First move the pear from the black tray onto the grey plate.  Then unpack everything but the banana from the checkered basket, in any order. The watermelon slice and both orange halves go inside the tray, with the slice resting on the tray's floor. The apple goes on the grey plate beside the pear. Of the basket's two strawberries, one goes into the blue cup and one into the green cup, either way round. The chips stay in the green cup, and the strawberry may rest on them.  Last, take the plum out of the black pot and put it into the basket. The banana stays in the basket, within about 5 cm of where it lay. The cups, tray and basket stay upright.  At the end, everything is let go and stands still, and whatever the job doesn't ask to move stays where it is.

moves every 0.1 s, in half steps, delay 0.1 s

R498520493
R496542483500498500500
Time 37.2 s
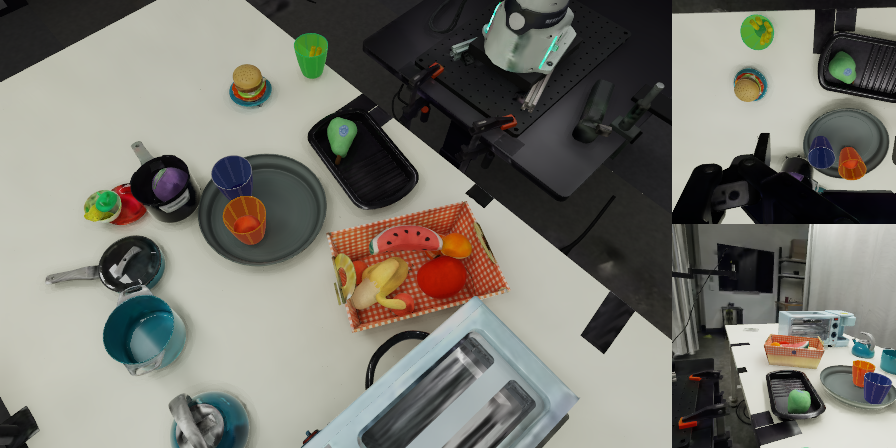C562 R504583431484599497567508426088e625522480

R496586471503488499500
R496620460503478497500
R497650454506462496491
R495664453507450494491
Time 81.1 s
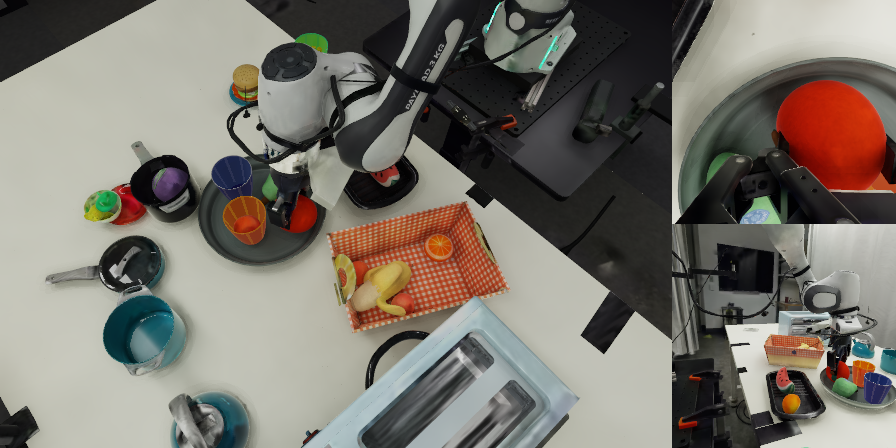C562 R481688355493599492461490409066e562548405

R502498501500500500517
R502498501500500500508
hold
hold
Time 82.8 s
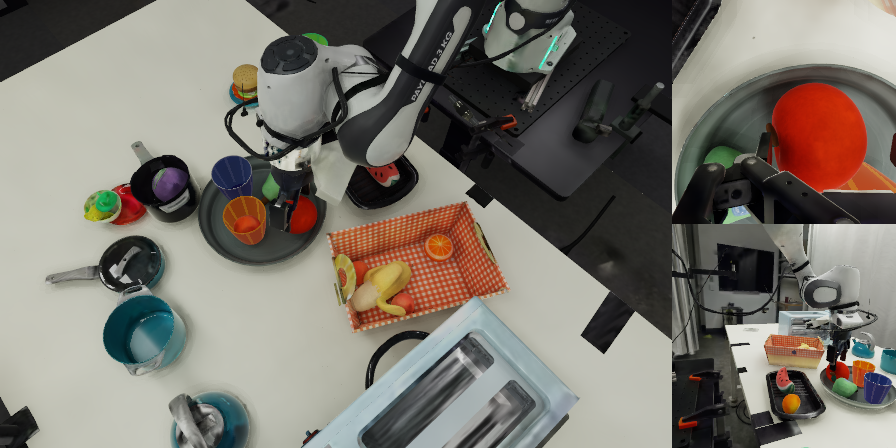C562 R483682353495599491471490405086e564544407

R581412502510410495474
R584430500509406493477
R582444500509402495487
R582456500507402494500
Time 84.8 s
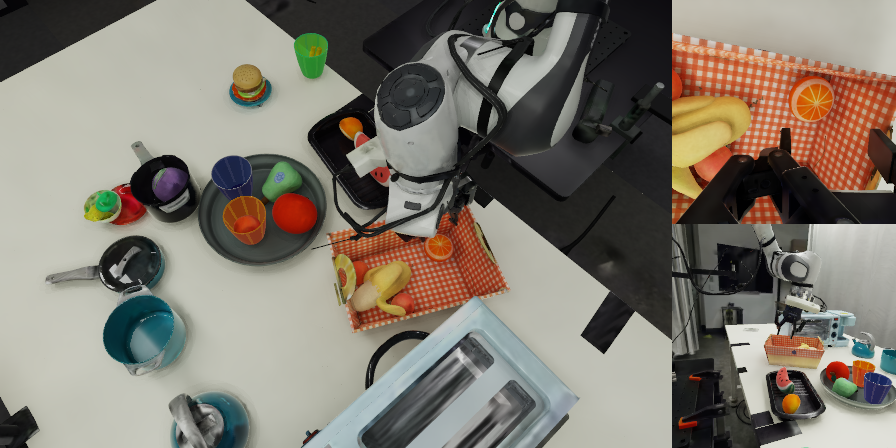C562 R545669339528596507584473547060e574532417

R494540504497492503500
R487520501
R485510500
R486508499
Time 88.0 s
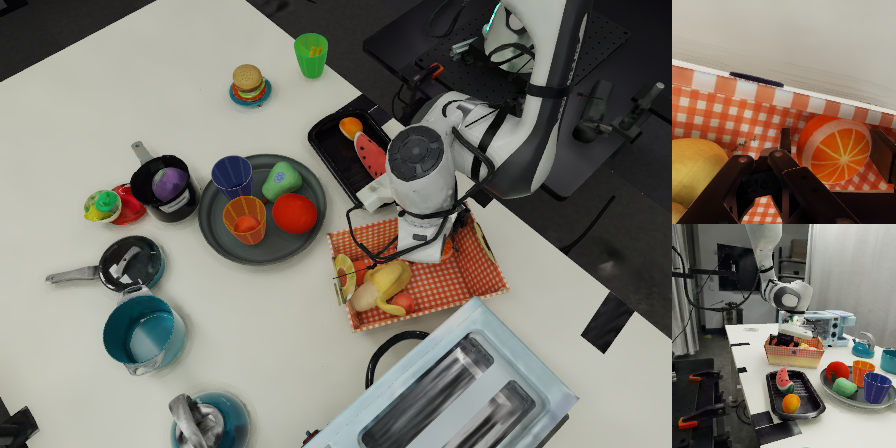C562 R550694341527596507581473552060e566542407

R502496501
R499496502
R497496501
R497496503500500500460
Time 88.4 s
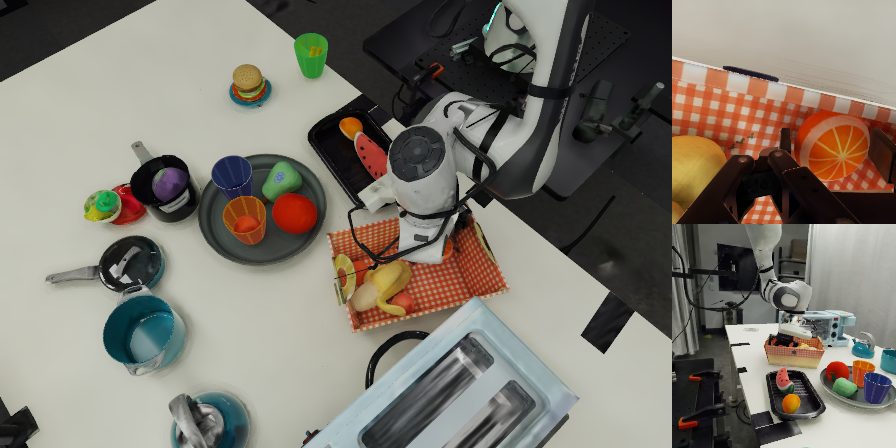C562 R550694341527596506581473552060e567542407

R499498502500500500460
R501498503500500500460
R501500503500500500460
R502500501500500500460
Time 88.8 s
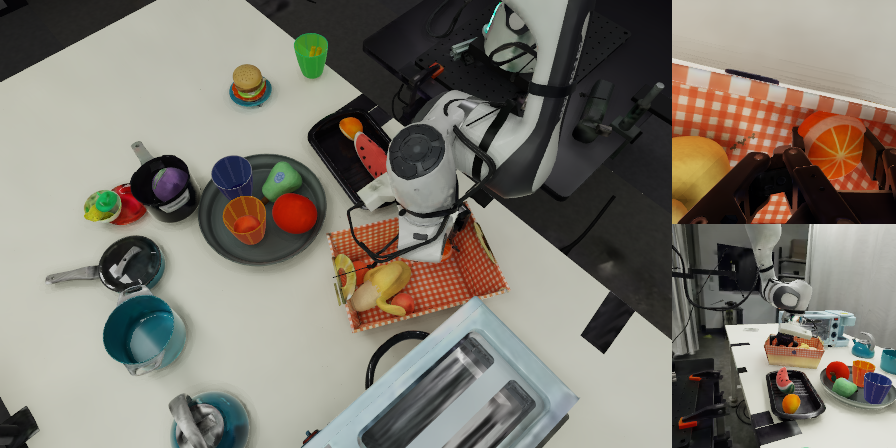C562 R550693341527596506581474552044e567542407

R500502500500500500460
R500502500500500500460
hold
R496480499
R493458497
R483418489
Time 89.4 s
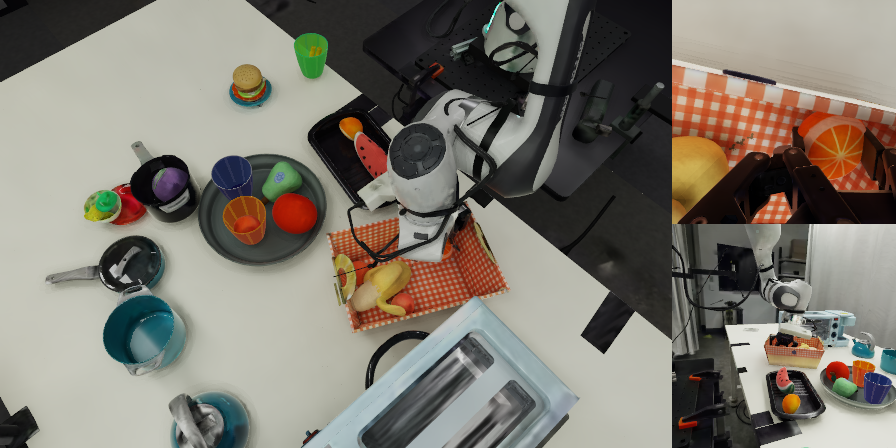C562 R550693341527596506582474552044e568541408

R476384484
R465356486504506500490
R453342488504512500490
R434358519507532503490
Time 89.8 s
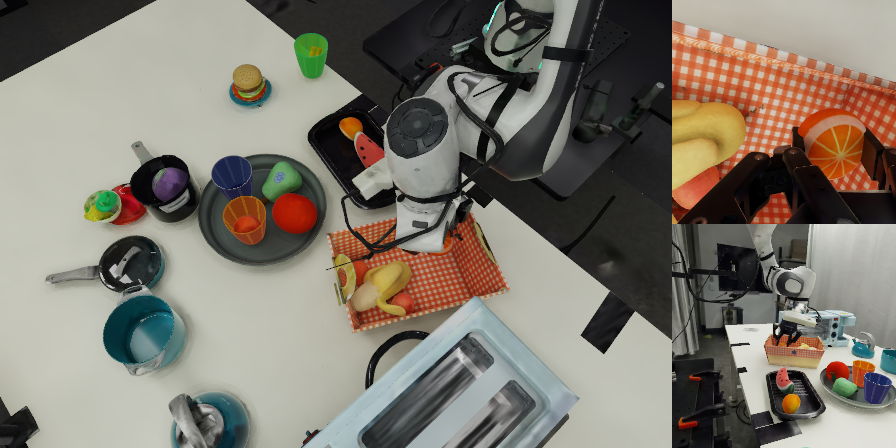C562 R546678338526596505582475551044e571535413

R421382549510550506490
R410422587512570509490
R405452616512582509490
R410484637510590508490
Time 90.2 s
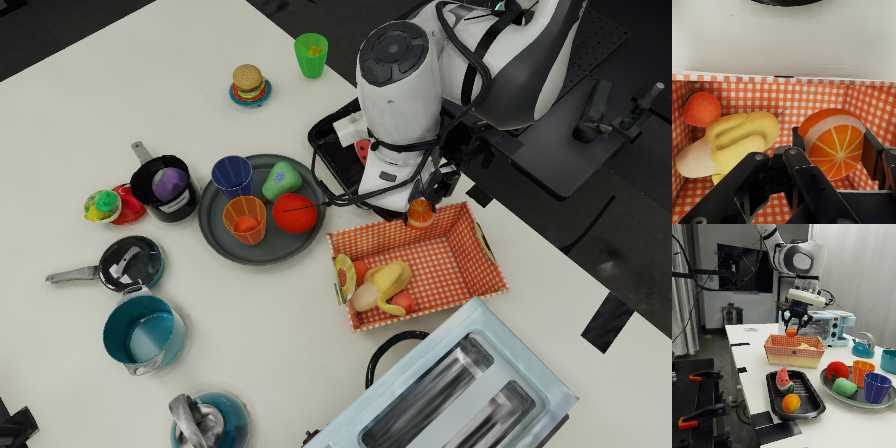C562 R534660344522597501593478529044e575528423

R413504640508594507490
R419522640505596509490
R424534640503596508490
R430550636502596507490
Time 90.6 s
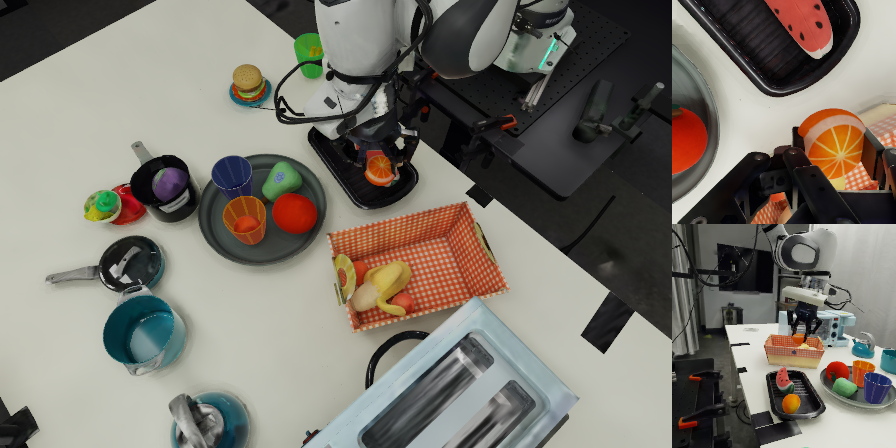C562 R519661364518598495597482483044e576524432

R431560632500596504490
R437574622499592502490
R439586612499588502490
R448598589500572500490
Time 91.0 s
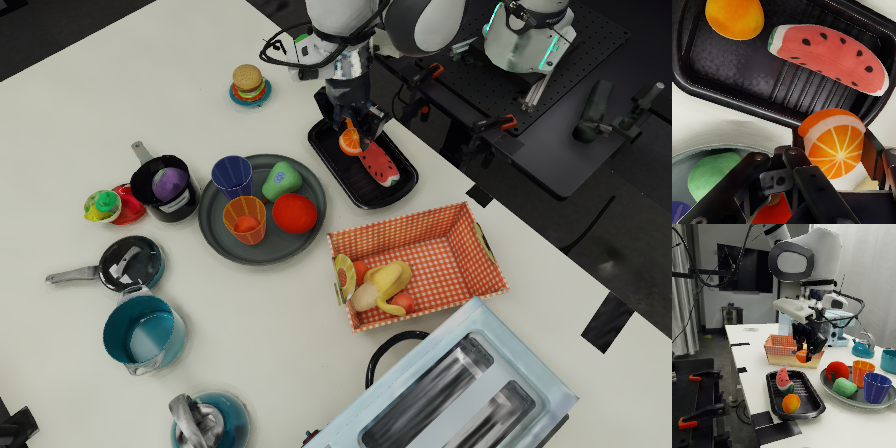C562 R509669385511599487578484440044e573523435

R455606571501556498490
R466604543501534498490
R475600520501518498490
R482584502501508498490
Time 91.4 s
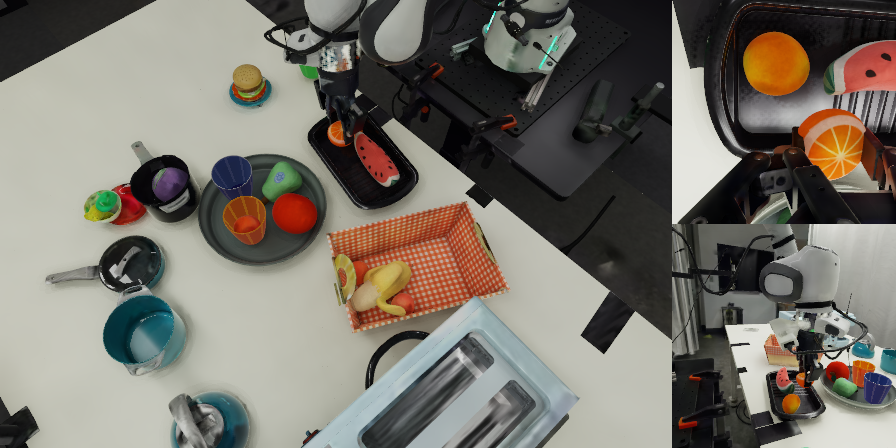C562 R504682398506599484557484420044e566527433

R485568490
R483546483
R482530480
R481518482
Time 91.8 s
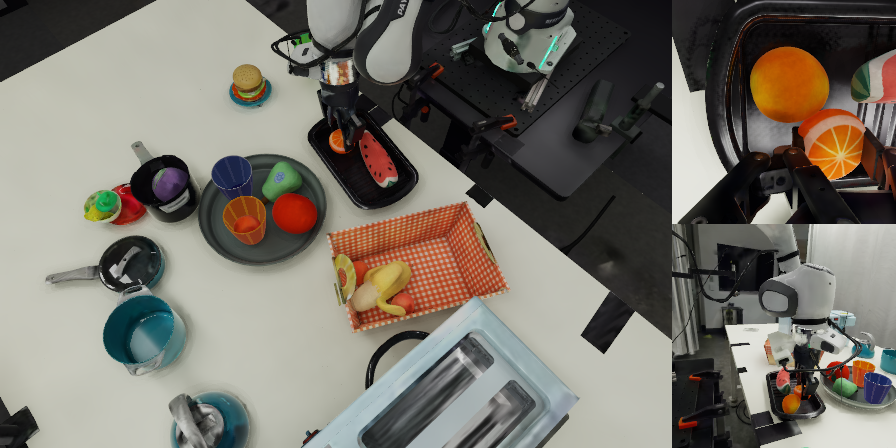C562 R504690399506599486555485418044e561532430

R481514482
R484512487
R490510492
R497508497
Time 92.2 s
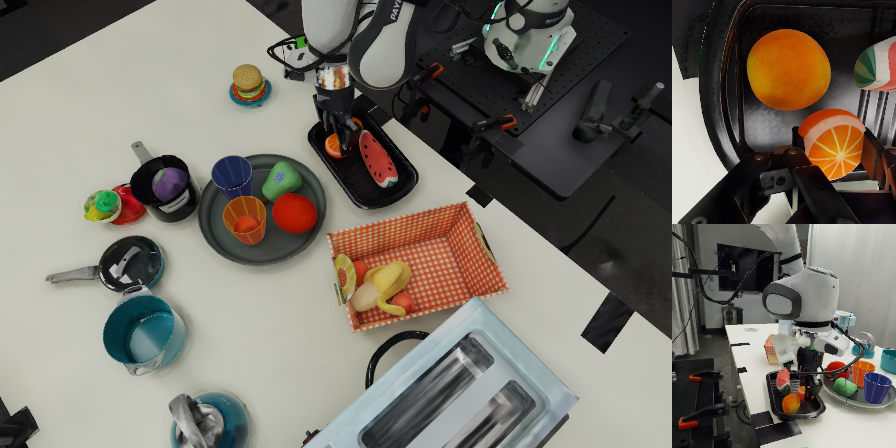C562 R502692397506599484555484418044e558533429

R503504497
R505500498
R504496500
R503494499
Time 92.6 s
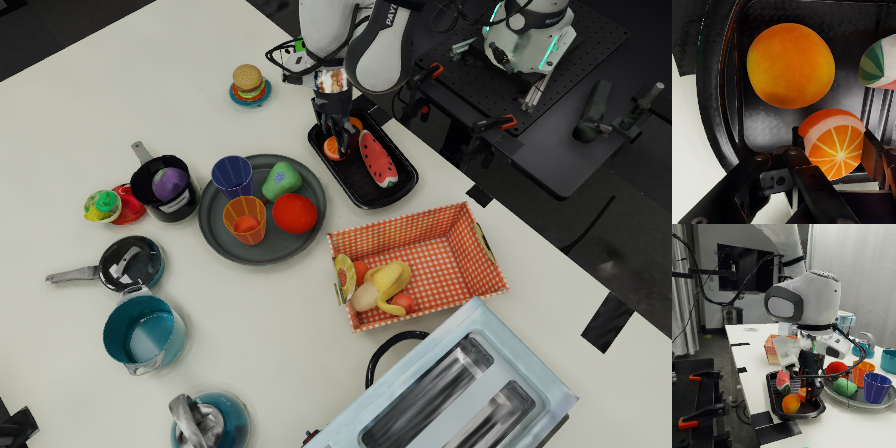C562 R502693397506599484556484418043e557534429

R502494501
R502494501
R504494501
R504494501
R504494501
R504494501
R502494501500500500524
R501496503500500500524
R503498503500500500524
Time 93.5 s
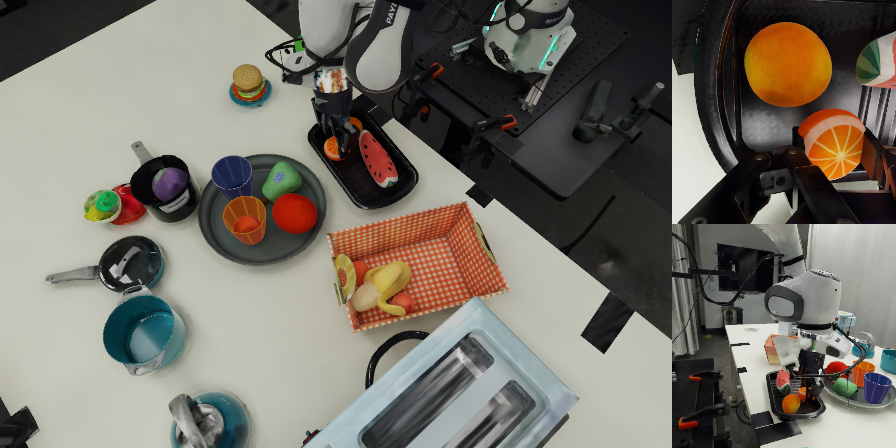C562 R502692397506599484556483419047e557534429

R503498503500500500517
R505500504500500500508
R505500504
R505500504
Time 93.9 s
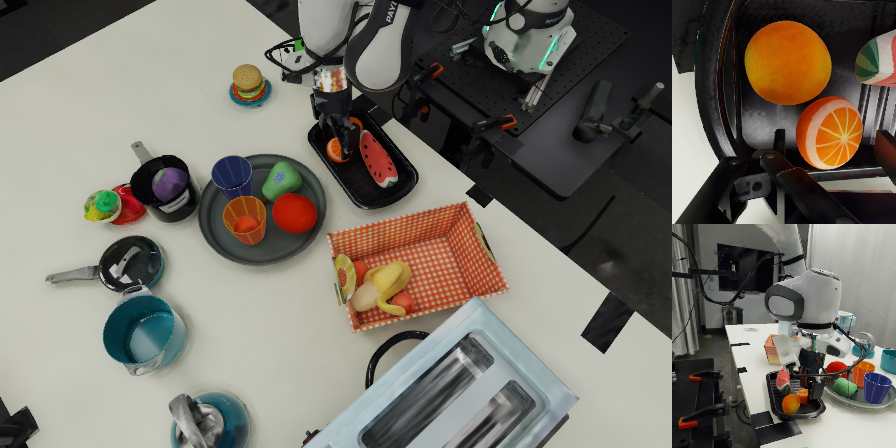C562 R502692397506598484555483419067e558534429

hold
hold
hold
hold
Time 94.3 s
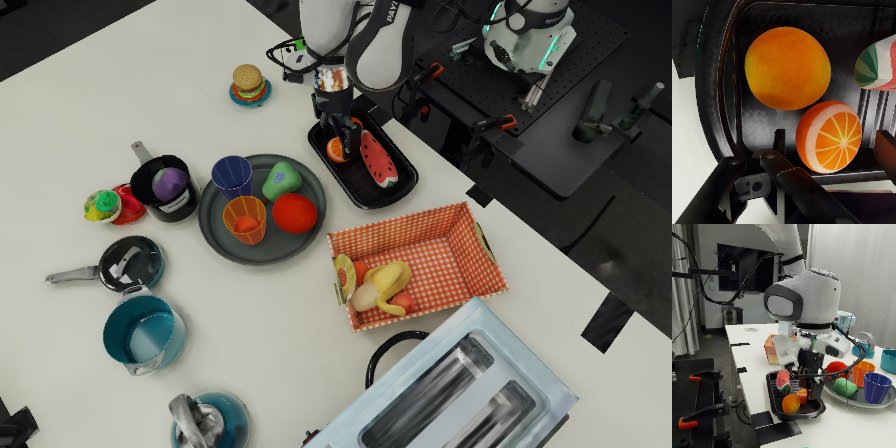C562 R502692397507598484555483418067e558533429

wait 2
R500476506
R501448513
R507404509499494502500
R514368501499490504500
R540352464495474513481
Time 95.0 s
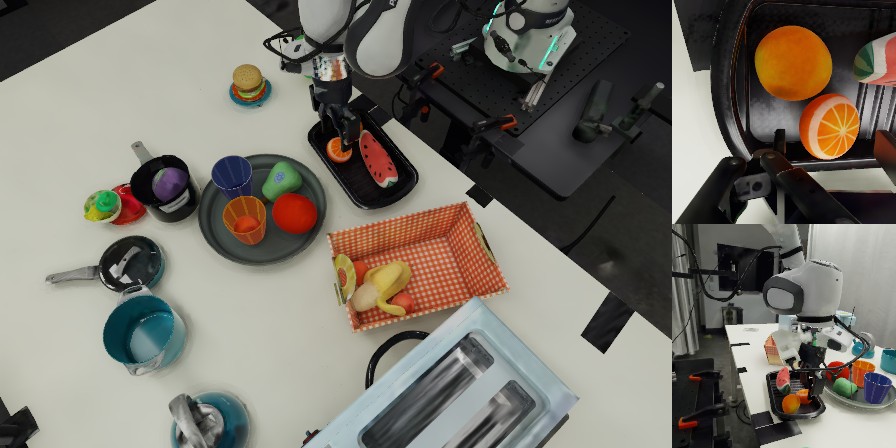C562 R501686398506598483557483420067e562530433

R565350433492462520481
R589376398491448529484
R602402377491438533494
R601432361493430540500
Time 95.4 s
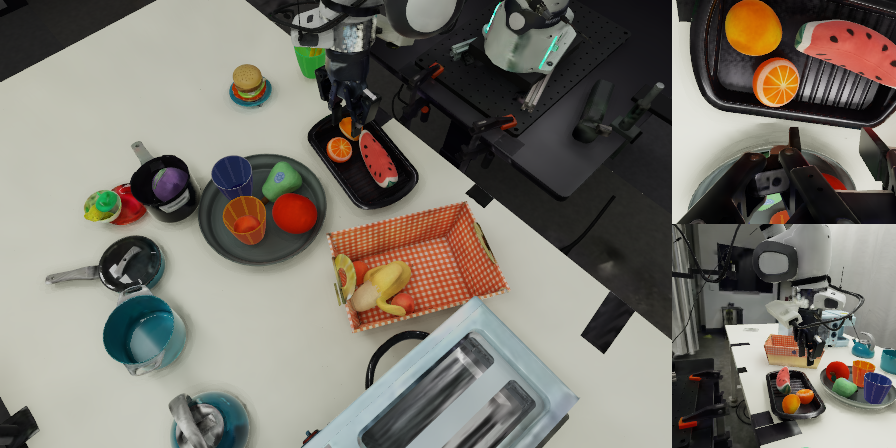C562 R508665388500598478573485434048e578520441

R595454357495428545500
R586478351496428548500
R582494345498428549500
R575512340500428549500
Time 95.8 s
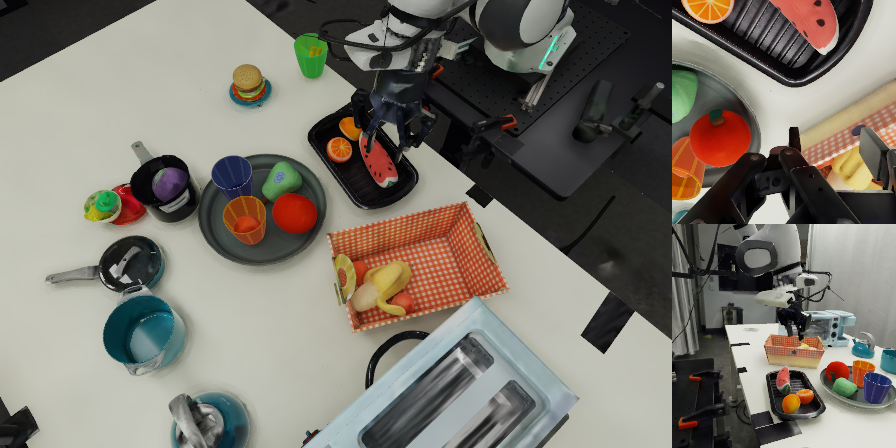C562 R523657365488595473594502465048e588518442

R561526354499440540500
R548534373498452533500e484532404
R541552368500456532500
R522546388501468526500
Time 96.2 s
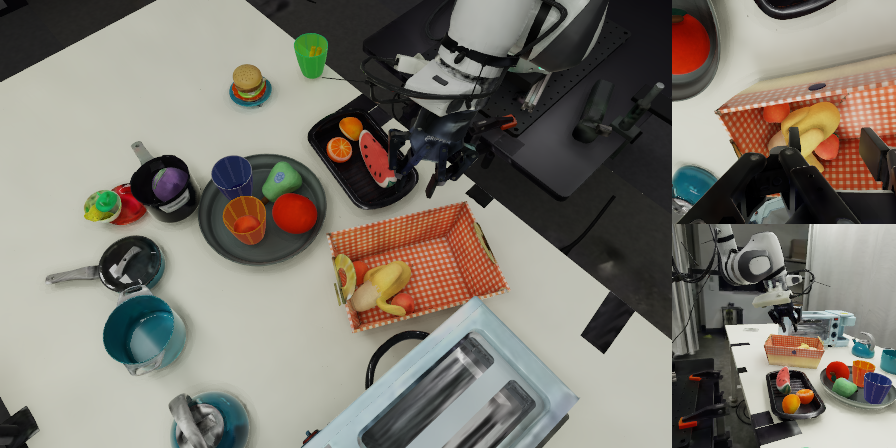C562 R534657348479592467598521496048e588520435

R523556365501460535500
R510574360502462533500
R501594354502466533500
R486600381501478524500
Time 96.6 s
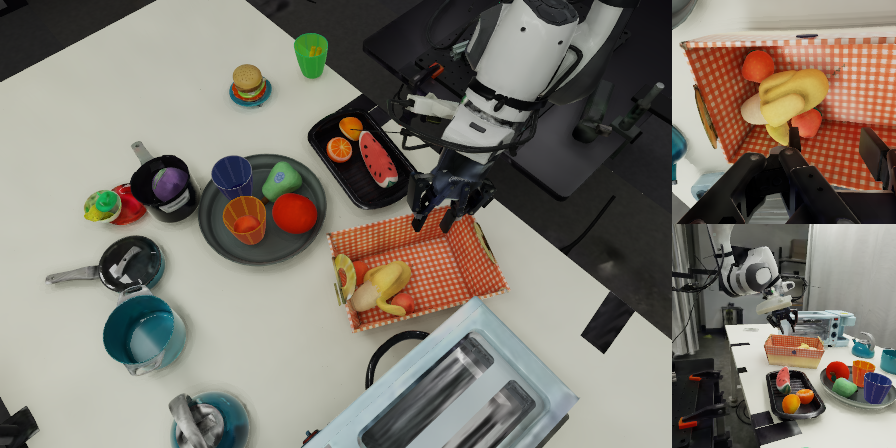C562 R540663333474589464593533514048e591525420

R474596406502486518500
R475570437499492513500
R484542453497496507500
R493522463497498503500
